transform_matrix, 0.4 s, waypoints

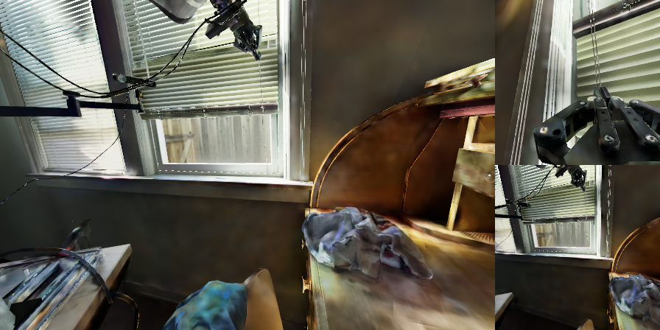R 624 422 592, 63 42 -65, -56 83 -1, 5. Camera 409 -276 316, 21 96 -20, 97 -22 -6
matrix: -0.539 -0.557 0.632 0.624 -0.366 0.831 0.420 0.422 -0.759 -0.006 -0.651 0.592; gripper: 0.005

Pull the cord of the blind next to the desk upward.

gripper: 0.003
